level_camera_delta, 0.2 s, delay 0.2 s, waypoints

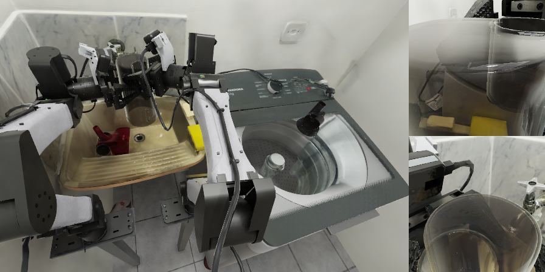R -132 296 438, -93 20 32, 33 2 94, 93. L -145 333 446, 89 1 46, 46 -2 -89, 82. Camera 820, 11 77 63, 99 -14 0

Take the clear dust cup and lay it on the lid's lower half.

R491501506502499500501 L500500500500499500486
